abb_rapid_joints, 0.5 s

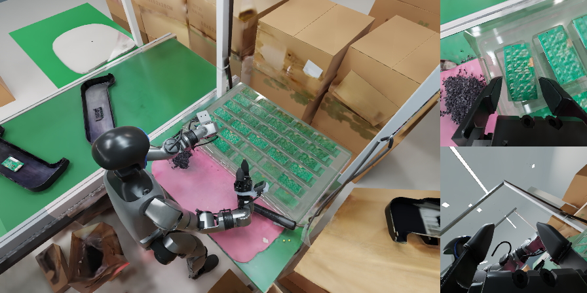R joints -37 -21 -42 25 62 67 77, 309 -178 228, 39 49 78, 74 33 -58, 69. L joints -91 -12 66 62 1 12 80, 390 117 73, 19 52 -83, 93 -36 -1, 60. Camera -54 -431 1000, 39 40 -83, 71 -70 0
T_ROB_R: MoveAbsJ [-37.4,-20.6,-42.2,24.7,61.5,67.1,77.5], vmax, fine, tool0;
T_ROB_R: g_MoveTo 68.6;
T_ROB_L: MoveAbsJ [-90.7,-11.6,66.1,61.8,0.6,11.6,80.0], vmax, fine, tool0;
T_ROB_L: g_MoveTo 60.1;

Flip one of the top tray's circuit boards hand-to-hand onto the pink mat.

T_ROB_R: g_MoveTo 67.8;
T_ROB_L: MoveAbsJ [-90.6,-11.1,66.4,62.5,0.5,11.3,79.7], vmax, fine, tool0;
T_ROB_L: g_MoveTo 40.0;
